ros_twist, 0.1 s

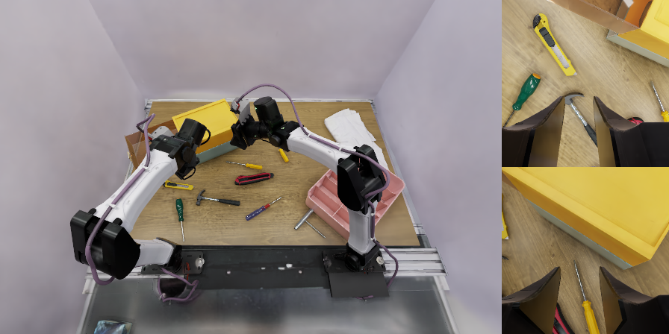R 414 97 164, 38 80 -47, 88 -46 -7, 42. L 286 269 164, 44 41 -80, 75 -65 9, 30. Camera -111 44 854, 50 -1 -87, -1 -100 0

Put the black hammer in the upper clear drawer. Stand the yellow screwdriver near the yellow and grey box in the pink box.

right_twist: {linear: {x: -0.043, y: -0.078, z: -0.109}, angular: {x: -0.10, y: 0.12, z: 0.29}}
right_gripper: {position: 0.043}
left_twist: {linear: {x: -0.048, y: -0.095, z: -0.061}, angular: {x: -0.24, y: 0.16, z: 0.33}}
left_gripper: {position: 0.030}
